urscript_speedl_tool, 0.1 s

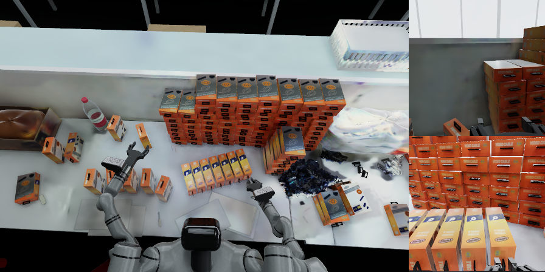R 253 1257 431, -25 49 84, 96 2 28, 15. L -325 1064 543, 27 26 93, 96 0 -28, 66. Camera 1352, 0 87 49, 100 0 0

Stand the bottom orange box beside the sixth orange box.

speedl(in_tool([0.079, -0.003, -0.155, 0.02, -0.11, 0.01]), a=5) # right
rq_move(194) # right
speedl(in_tool([0.000, 0.000, 0.000, 0.00, 0.00, 0.00]), a=5) # left
rq_move(0) # left
